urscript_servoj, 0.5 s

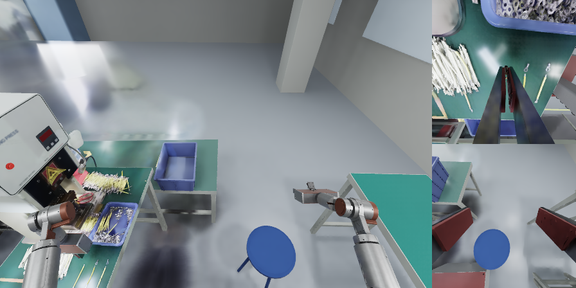R joints 109 -76 -86 -78 16 53 -8, 605 -441 167, 71 -3 -70, 0 -100 3, 84. L joints -95 -94 67 -93 6 97 24, 353 579 67, 0 0 -100, 0 -100 0, 3. Torso joints 308. Base. Camera 59 2 955, 75 -1 -66, 0 -100 0
servoj([1.9071, -1.3212, -1.5040, -1.3579, 0.2851, 0.9275, -0.1462]) # right
rq_move(0) # right
servoj([-1.6639, -1.6450, 1.1700, -1.6259, 0.1051, 1.6851, 0.4105]) # left
rq_move(246) # left
set_torso([0.308])
set_base([0.000, 0.000, 0.0000])

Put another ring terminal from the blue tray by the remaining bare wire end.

servoj([-1.6517, -1.6330, 1.1681, -1.4720, 0.0895, 1.5251, 0.4019]) # left
rq_move(255) # left
